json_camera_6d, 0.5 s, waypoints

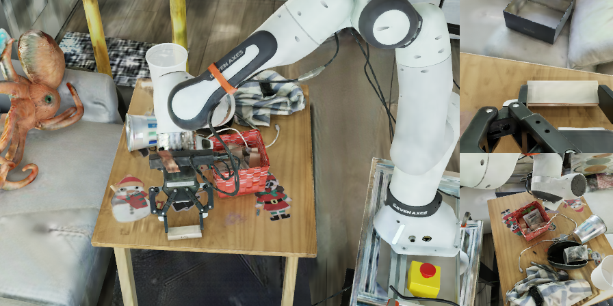R -102 170 1327, 7 100 4, -99 8 -8, 74. Camera 1066, 0 -72 -70
{"arm": {"position": [-0.102, 0.170, 1.327], "rotation": [0.082, 0.031, -0.996, -0.994, 0.078, -0.080], "gripper": 0.074}}

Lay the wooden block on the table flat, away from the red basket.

{"arm": {"position": [-0.101, 0.169, 1.326], "rotation": [0.082, 0.030, -0.996, -0.994, 0.077, -0.080], "gripper": 0.088}}
